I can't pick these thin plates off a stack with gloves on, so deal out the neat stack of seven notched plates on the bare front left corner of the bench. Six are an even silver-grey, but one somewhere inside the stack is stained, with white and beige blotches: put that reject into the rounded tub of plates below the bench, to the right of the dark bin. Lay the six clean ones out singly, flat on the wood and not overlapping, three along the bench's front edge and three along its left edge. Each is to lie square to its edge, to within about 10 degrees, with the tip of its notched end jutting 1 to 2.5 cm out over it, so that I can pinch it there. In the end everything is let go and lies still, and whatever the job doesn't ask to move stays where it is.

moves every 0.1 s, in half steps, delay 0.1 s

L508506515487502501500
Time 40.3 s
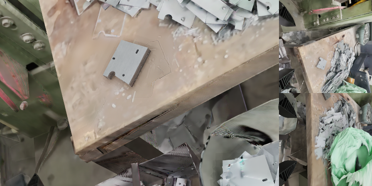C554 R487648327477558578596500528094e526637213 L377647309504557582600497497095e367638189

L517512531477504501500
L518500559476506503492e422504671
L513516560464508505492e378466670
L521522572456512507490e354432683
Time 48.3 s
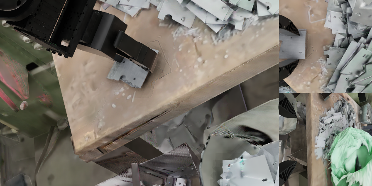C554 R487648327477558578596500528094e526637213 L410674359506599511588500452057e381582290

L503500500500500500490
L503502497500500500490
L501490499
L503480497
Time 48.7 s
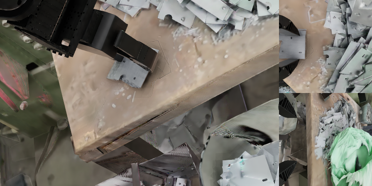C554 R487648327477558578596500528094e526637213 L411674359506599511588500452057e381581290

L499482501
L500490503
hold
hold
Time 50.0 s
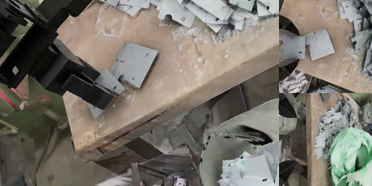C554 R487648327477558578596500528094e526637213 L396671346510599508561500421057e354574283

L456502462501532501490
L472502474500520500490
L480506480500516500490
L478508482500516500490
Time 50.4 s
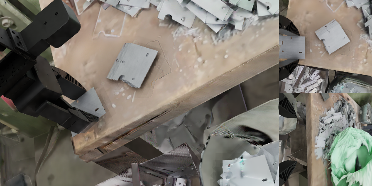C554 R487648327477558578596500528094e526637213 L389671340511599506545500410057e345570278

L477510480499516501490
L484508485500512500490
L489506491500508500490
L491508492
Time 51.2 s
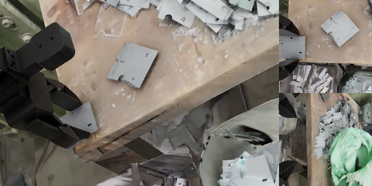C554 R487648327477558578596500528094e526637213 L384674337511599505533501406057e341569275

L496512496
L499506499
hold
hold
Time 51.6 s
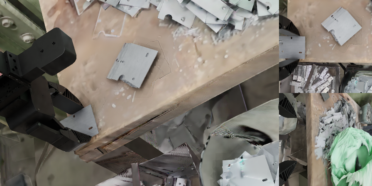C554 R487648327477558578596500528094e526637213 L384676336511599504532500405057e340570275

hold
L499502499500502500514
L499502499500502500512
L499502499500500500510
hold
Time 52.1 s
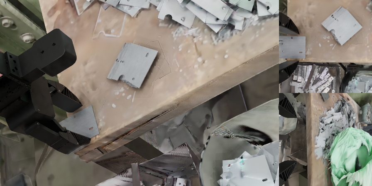C554 R487648327477558578596500528094e526637213 L383676336511599504532501405065e340570274

hold
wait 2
L508488506500494500500
L516474512500488500500
L532476530501478499500
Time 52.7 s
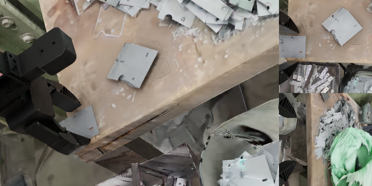C554 R487648327477558578596500528094e526637213 L384675336511599504535500406067e342570275

L540484542501470499500
L546496542500466500500
L546498542500466500500
L546500542500466500500
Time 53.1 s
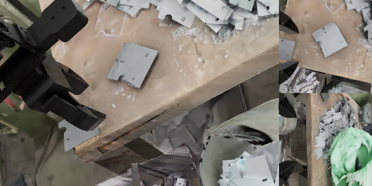C554 R487648327477558578596500528094e526637213 L392673343510599507554500416067e350573281

L546500542500464500500
L546500540500464497500
L542500538500468497500
L524500524500478500500
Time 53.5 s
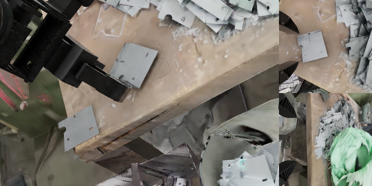C554 R487648327477558578596500528094e526637213 L401673351508599510573501432067e362578286

L523500520500482500500
L520500520500482500500
L523500517499484499500
L516502515499486499500
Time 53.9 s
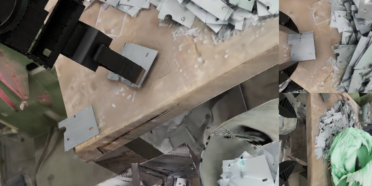C554 R487648327477558578596500528094e526637213 L406673356507599511581501442067e371580288

L511502512500490500500
L509504508500492500500
L509504508500492500500
L509506508500492500500
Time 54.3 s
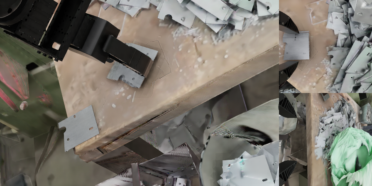C554 R487648327477558578596500528094e526637213 L408673358506599511585501448067e377581289

L509506508500492500500
L508506506499494499500
L505502503e515492502
hold
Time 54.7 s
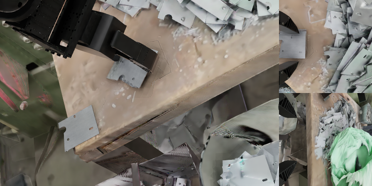C554 R487648327477558578596500528094e526637213 L410675359507599510588499452067e381582290

L493496507
L500496506
L501498504
hold
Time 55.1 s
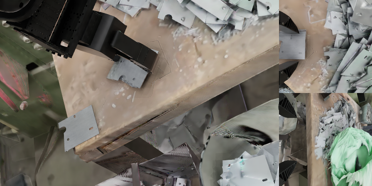C554 R487648327477558578596500528094e526637213 L410675359506599511588500452067e382581290

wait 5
L501500499
L501500499500500500479
L500500500501500501478
L500500500500500500483
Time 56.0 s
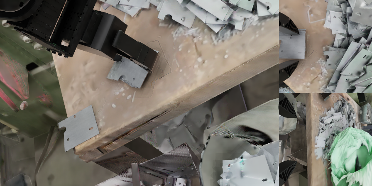C554 R487648327477558578596500528094e526637213 L410674360506599511588500452060e382581290

L503500497499500499490
L497500500500498500490
L497500500501500501490
L500490500
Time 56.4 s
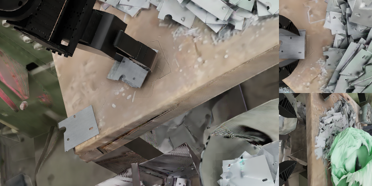C554 R487648327477558578596500528094e526637213 L410674360506599511588500452057e382581290

L503480497
L501480501
L500490503
hold
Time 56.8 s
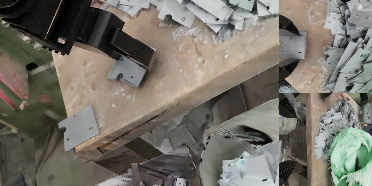C554 R487648327477558578596500528094e526637213 L410672359506599511588500452057e380580290

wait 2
L480494496500512500490
L461492492500526500490
L442494492501534501490
L441498488501538501490
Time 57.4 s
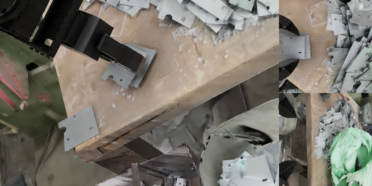C554 R487648327477558578596500528094e526637213 L405671358508599510581499442057e374578289

L437500486501540501490
L436500485500540503490
L436500485500540503490
L440500486501538501490
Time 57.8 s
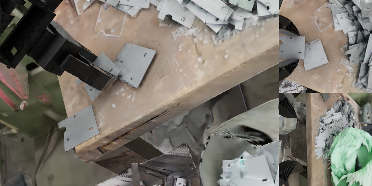C554 R487648327477558578596500528094e526637213 L393671356510599508561500421057e361573286

L459500490501524501490
L469504490500520500490
L472506493500522500490
L464508492500518503490
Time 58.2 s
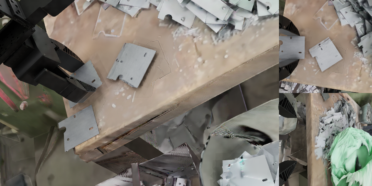C554 R487648327477558578596500528094e526637213 L385672354512599506545500411057e354570283

L475504493500516500490
L485502495500510500490e484506491
L487506498
L497512497499504499490
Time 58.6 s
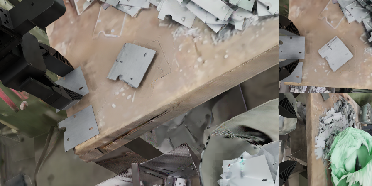C554 R487648327477558578596500528094e526637213 L380672353511599505536501407057e350570281

L495514497
L489516497500504500490
L489516497500506500490
L490514495
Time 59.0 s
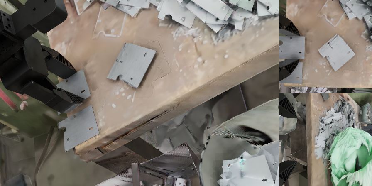C554 R487648327477558578596500528094e526637213 L380675353512599505533501406057e350571281

L493508498
L496504498
hold
hold
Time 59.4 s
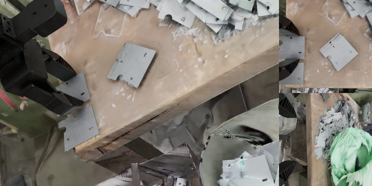C554 R487648327477558578596500528094e526637213 L379676352512599505532501405057e349572280

hold
L499502499500500500514
L500502500500500500512
L500502500500500500510
hold
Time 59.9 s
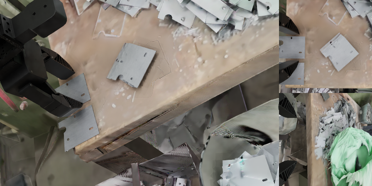C554 R487648327477558578596500528094e526637213 L379676352512599505532500405065e349572280

hold
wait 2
L514488504500492500500
L528474507500482500500
L547476514501472499500
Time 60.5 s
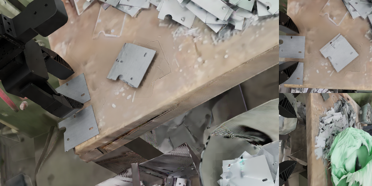C554 R487648327477558578596500528094e526637213 L380675352511599505537500407067e351572281

L558486518501464499500
L561496515500462500500
L561498515499462499500
L561498515499460499500
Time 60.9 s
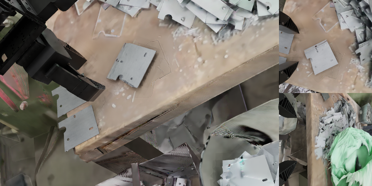C554 R487648327477558578596500528094e526637213 L391673355509599508559501419067e359574285

L557500513499462499500
L539500508499478499500
L529500506499480499500
L528500507500478500500
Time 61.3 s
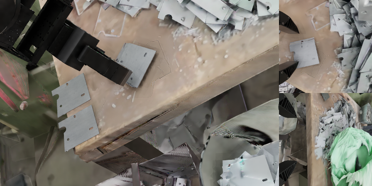C554 R487648327477558578596500528094e526637213 L400673358507599510575501434067e369578288

L535500506500480497500
L527500503499484499500
L514498501499490499500
L514500501499492499500
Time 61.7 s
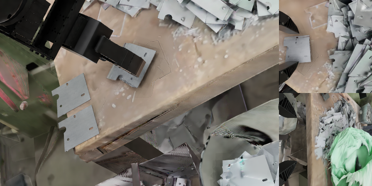C554 R487648327477558578596500528094e526637213 L405673359506599511583501444067e376581289

L510504502499492499500
L516506500499492499500
L513506502500490500500
L514506501499490499500
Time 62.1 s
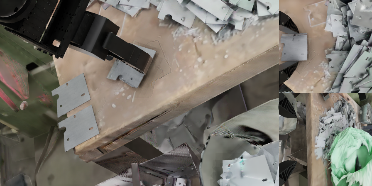C554 R487648327477558578596500528094e526637213 L407674360506599511586501449067e379582289

L513504499499494499500
L504502499
L503500497
hold
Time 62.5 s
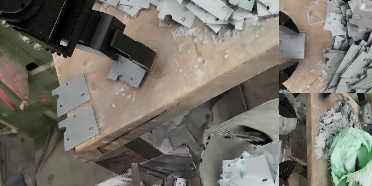C554 R487648327477558578596500528094e526637213 L409675360505599511588501452067e382582290

hold
L500498500
L499498499
L497498500500500500478
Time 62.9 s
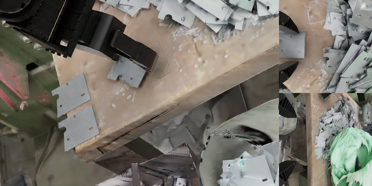C554 R487648327477558578596500528094e526637213 L409675360506599511588500452067e382582290

L500498500500500500478
L501498501500500500483
L503500500500500500490
L499500501500500500490
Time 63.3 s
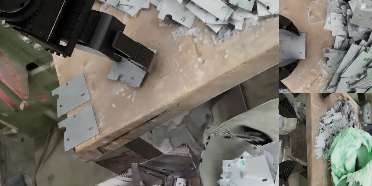C554 R487648327477558578596500528094e526637213 L409675360506599511588500452056e382582290

L499500501500500500490
L499490501
L499478501
L499480501
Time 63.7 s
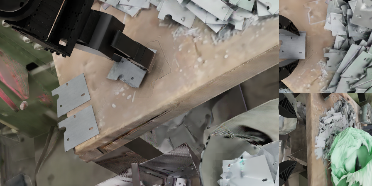C554 R487648327477558578596500528094e526637213 L409674360506599511588500452056e382582290

L501490501
hold
hold
hold
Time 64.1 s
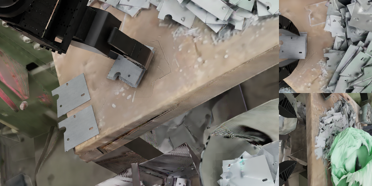C554 R487648327477558578596500528094e526637213 L409672360506599511588500452056e381581290

L486496505500510500490
L470494508500518500490
L448494514501526501490
L441498515501534501490
L434500516503536503490
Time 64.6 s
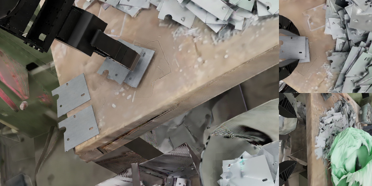C554 R487648327477558578596500528094e526637213 L403672361509599509580499439056e376579289

L435500515501534504490
L435500515500534503490
L438500515501536501490
L434500513501534501490
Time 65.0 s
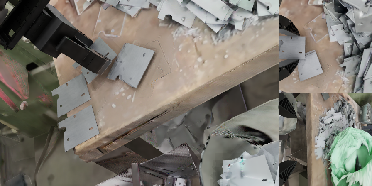C554 R487648327477558578596500528094e526637213 L390672365510599508561500421056e369576288

L440500511500530503490
L460500509500518503490
L467504508500516500490e486516494
L471506507500518500490e486520494
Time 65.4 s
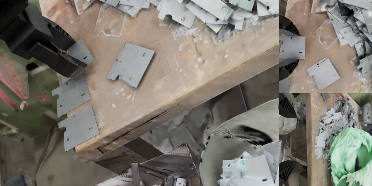C554 R487648327477558578596500528094e526637213 L381672367510599506545501411056e365576287

L473510503499512499490
L483508505499512499490
L483506505500508500490
L487510501501504501490
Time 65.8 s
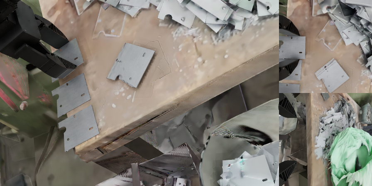C554 R487648327477558578596500528094e526637213 L376673368512599505536500407056e363579286

L492512499500504500490
L492516499500506500490
L492516499
L493514498499504501490
